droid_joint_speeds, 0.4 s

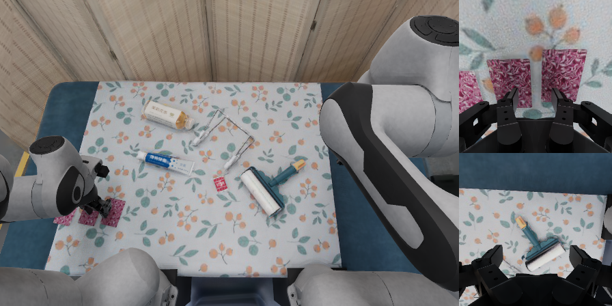R joints 0 -40 0 -154 1 113 44, 329 -250 312, 0 1 -100, -100 0 0, 85. L joints 36 5 -1 -164 29 155 -25, 230 426 31, -27 6 -96, -23 -97 0, 44. Camera 66 3 884, 39 0 -92, -1 -100 -1

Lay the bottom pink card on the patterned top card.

[0.00, 0.00, 0.00, 0.00, 0.00, 0.00, 0.00, 0.00, -0.08, -0.01, -0.05, -0.06, 0.03, 0.03, -0.15, 0.28]
